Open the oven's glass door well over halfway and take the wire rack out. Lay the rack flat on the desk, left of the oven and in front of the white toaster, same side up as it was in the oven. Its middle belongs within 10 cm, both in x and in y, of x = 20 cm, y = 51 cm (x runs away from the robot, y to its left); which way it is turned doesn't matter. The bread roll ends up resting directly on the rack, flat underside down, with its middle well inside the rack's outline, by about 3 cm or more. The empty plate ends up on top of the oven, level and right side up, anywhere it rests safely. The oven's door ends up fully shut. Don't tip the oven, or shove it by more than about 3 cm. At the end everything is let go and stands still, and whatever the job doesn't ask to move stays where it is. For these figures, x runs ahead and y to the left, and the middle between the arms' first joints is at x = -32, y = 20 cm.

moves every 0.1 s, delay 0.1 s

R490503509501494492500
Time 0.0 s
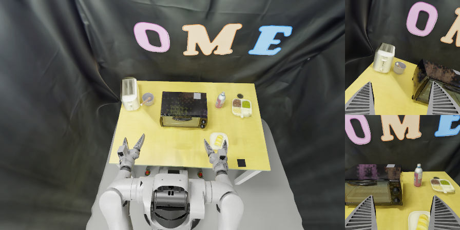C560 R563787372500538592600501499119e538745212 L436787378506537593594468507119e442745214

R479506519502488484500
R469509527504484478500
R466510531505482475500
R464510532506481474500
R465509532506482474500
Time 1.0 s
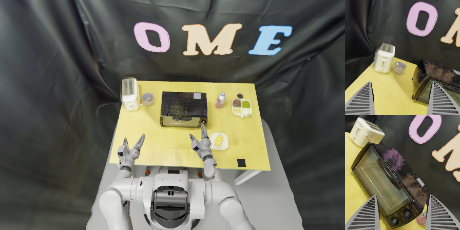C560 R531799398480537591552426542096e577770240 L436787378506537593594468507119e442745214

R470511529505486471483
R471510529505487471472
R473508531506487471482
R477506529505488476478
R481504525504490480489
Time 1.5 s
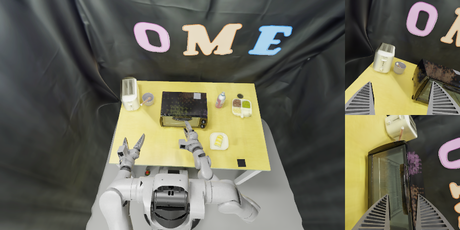C560 R516807408478543587504411545054e585777263 L436787378506537593594468507119e442745214

R488501515503494489494
R495498507501498497500
R499499501
hold
hold
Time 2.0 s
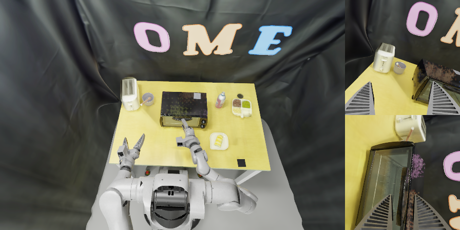C560 R513808413478544587489410543044e585779273 L436787378506537593594468507119e442745214

hold
R496504508
R493508516
R491510519
R491508519
R494504511
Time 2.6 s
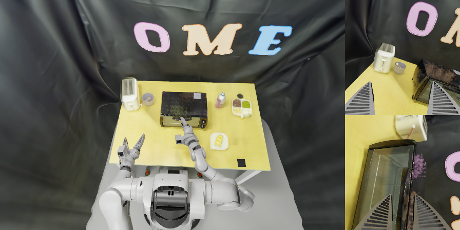C560 R511811420478545587488410543044e582780277 L436787378506537593594468507119e442745214

R497501504
R498501500501499500494
R498501499501499500494
R499502498500500500488
R500503498499500500488
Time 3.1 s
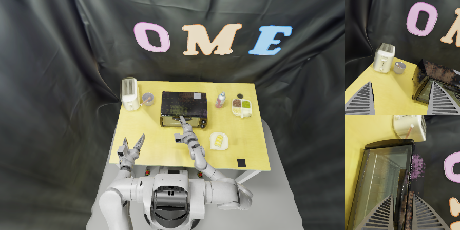C560 R510811421477543587488410542036e581781278 L436787378506537593594468507119e442745214

R500502499499500500488
R501501500500500500488
R501500500500500500488
R500499500501500500489
R500499500500500500494
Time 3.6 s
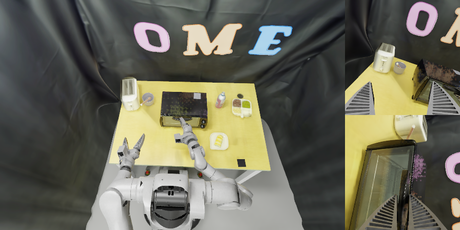C560 R510812421477544587488410542021e581781278 L436787378506537593594468507119e442745214

R500499501500500500494
R501501494503500501494
R500502487505500501504
R500505481507500502500
R500507478508500502500
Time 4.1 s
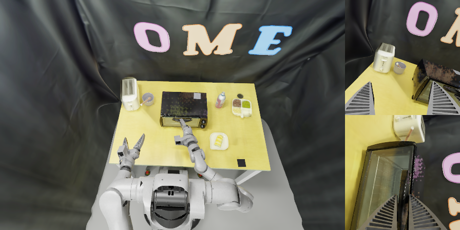C560 R509812417476538589490407537021e581780272 L436787378506537593594468507119e442745214

R500510474509500503500
R500513471510500503500
R500515472509500503500
R500515475507500502500
R500510485503500501500
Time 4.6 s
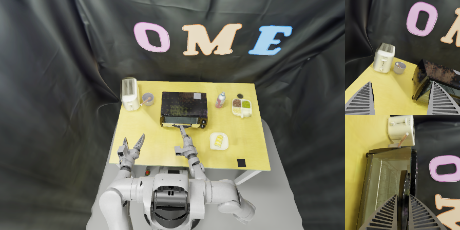C560 R509816407475522594493402521021e581778260 L436787378506537593594468507119e442745214

R499507494
R499504498499500500540
R499504498499500500540
R499503498500500500540
R499503498500500500524
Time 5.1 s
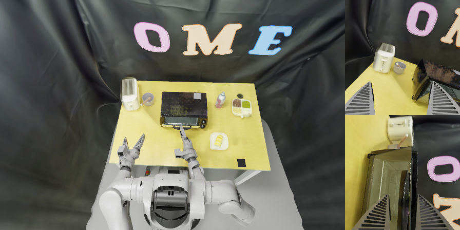C560 R509817404475520595494402519060e580778258 L436787378506537593594468507119e442745214

R499501499500500500514
hold
hold
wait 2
R500502506494500499500
R500504513488500497500
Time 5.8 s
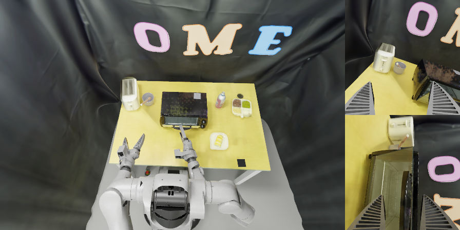C560 R509819404475522594494403521078e580778258 L436787378506537593594468507119e442745214

R502495513493500498500
R504492515495501498505
R503498514492501497505
R503494516494501497500
R503493512497501498500
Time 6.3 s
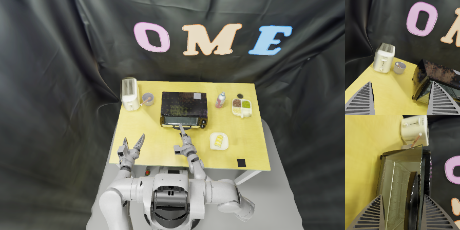C560 R508822408476541588489409539082e581779265 L436787378506537593594468507119e442745214

R503494510497501499500
R502495510496500499500
R503495512496500499500
R502495511496501499500
R500496510496500498500
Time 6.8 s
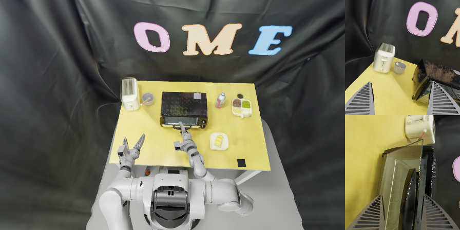C560 R509822411478548585487412546082e581780270 L436787378506537593594468507119e442745214

R500494508
R501494506
R500496503
R500496503
R501496503
R501496503
R501497502
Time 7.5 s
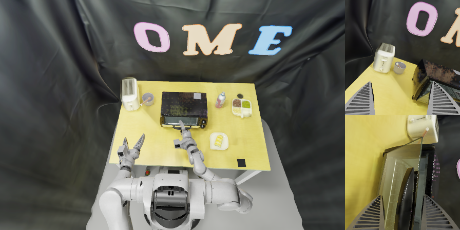C560 R509821413478550584486414548082e580781273 L436787378506537593594468507119e442745214

R501498502
R500499501
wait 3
R501505491498500500494
R502510483497500499494
R503514476496501499488
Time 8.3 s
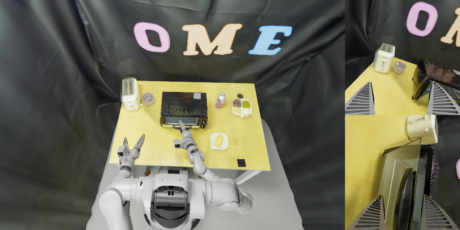C560 R509821412478551583486414549079e580781272 L436787378506537593594468507119e442745214

R503516473496501499491
R499520468496500499489
R498524465495500499494
R498530466494500499495
R499533469493501499500
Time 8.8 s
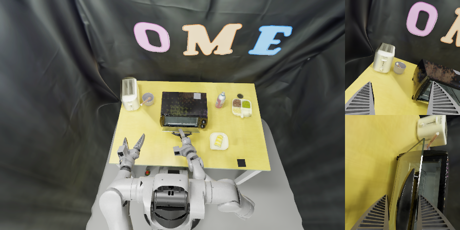C560 R509828399479556580484417554061e581779265 L436787378506537593594468507119e442745214

R500538473491501498500
R501541476489500497500
R503535477488500497500
R503527476487500497500
R503519478488500497500
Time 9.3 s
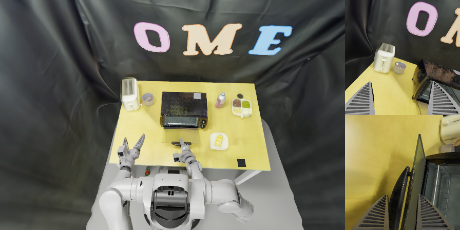C560 R510847386483572567481430569060e579779262 L436787378506537593594468507119e442745214

R503513481490500497500
R501506489495500499500
R499501496
R499501498
R499501498
